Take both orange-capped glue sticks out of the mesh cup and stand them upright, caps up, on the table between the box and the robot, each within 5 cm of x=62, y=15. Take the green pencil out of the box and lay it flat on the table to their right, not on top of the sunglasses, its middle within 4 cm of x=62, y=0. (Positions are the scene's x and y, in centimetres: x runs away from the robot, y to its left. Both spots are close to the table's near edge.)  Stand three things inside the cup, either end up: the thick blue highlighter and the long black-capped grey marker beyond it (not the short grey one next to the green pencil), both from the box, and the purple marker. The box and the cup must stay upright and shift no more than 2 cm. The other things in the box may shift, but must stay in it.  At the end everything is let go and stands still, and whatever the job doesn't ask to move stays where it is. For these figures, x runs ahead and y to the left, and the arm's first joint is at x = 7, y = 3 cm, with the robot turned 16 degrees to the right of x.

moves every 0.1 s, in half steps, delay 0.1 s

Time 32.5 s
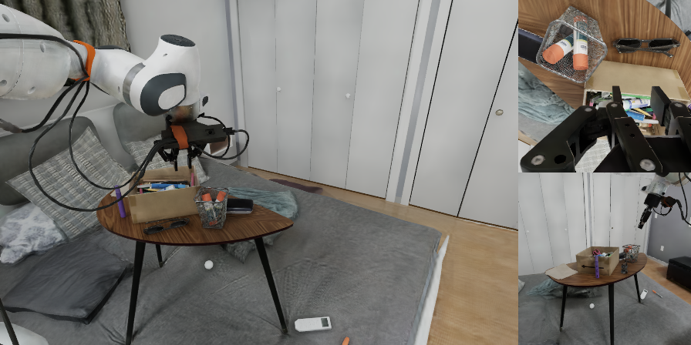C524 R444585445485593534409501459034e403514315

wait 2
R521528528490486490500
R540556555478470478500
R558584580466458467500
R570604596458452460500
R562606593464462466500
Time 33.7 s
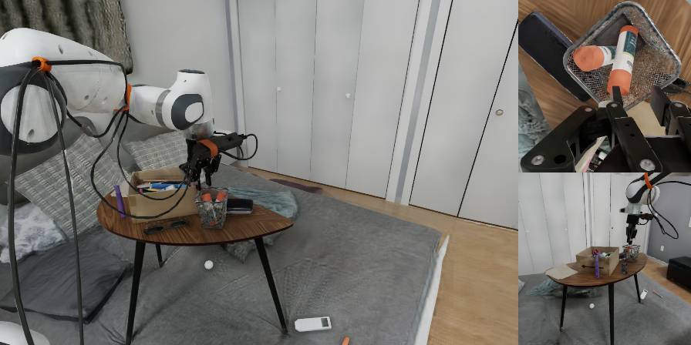C524 R454610464499599512426507433034e408523348

R518506506
R514498499
R514496496
R512494495
R513496494
R513496494
R512496495
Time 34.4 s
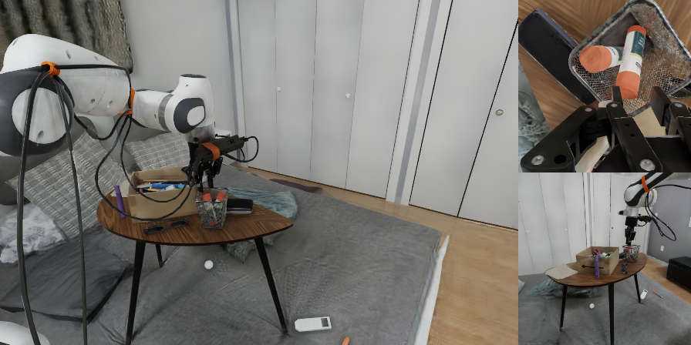C524 R455612466500599512426508433034e409524350

R509498496
R505498496
hold
hold
hold
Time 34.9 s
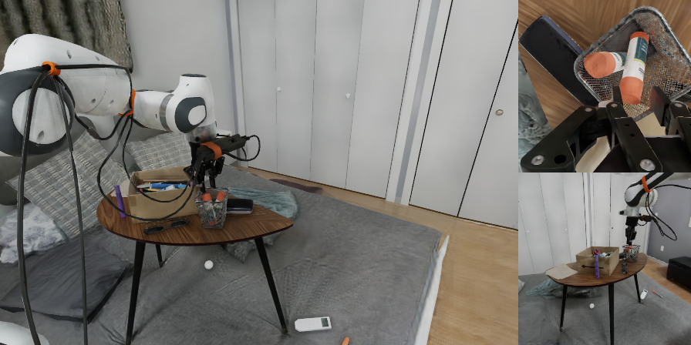C524 R457612465501599511427509432034e409524350

hold
hold
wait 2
R499504497
R498510499
R498510499
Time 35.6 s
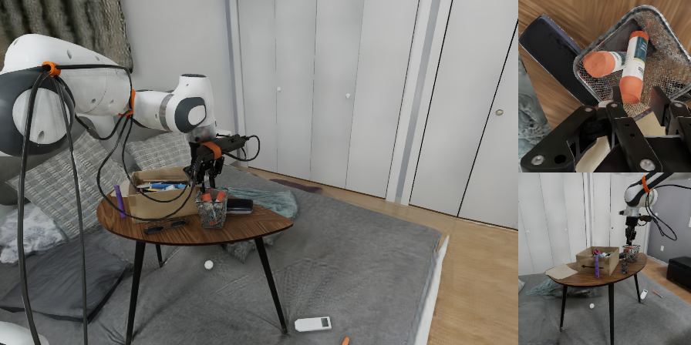C524 R456612465501599511427508433034e409524350

R498516499
R500522500
R500524500
R502528501
R501530503
R501528503
R501530503
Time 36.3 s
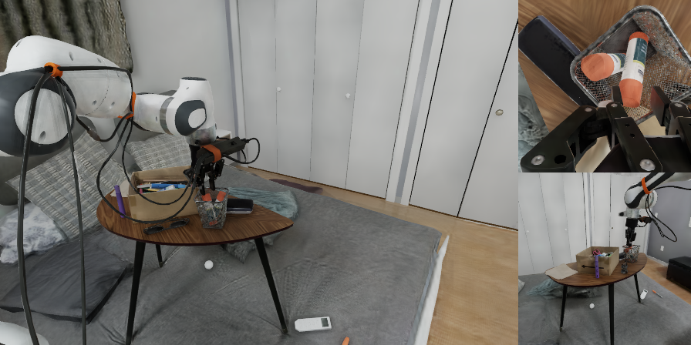C524 R456615465501599511426508433034e409525351

R501530503
R501528503
R500528504
R500528504
R500526504
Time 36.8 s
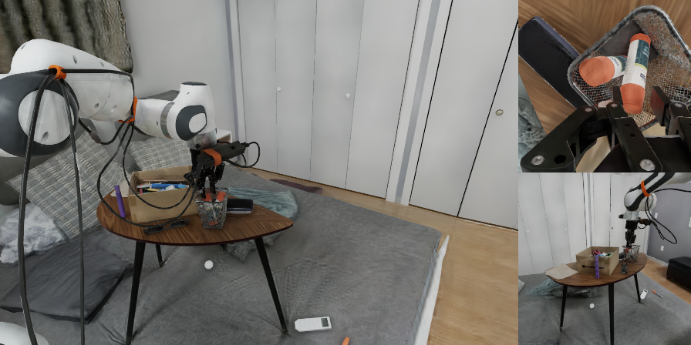C524 R457618466502599510426508433034e409525352

R500528504
R500530504
R500528504
R499522502
R499518502
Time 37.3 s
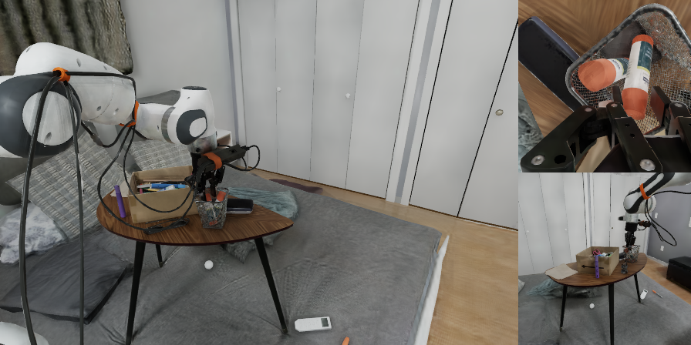C524 R457621466502599510426508433034e409526353

R499512502
R499512502
R499512502
R499510502
R497508501
